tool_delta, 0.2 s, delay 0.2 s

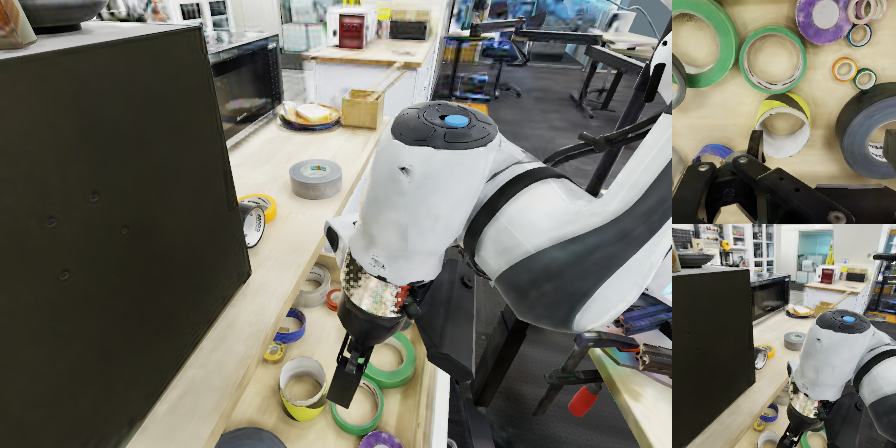R 18 416 250, -17 98 6, -34 0 -94, 83. Camera 454, 0 59 81, 100 0 0

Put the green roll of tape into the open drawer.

R498501501500500500500
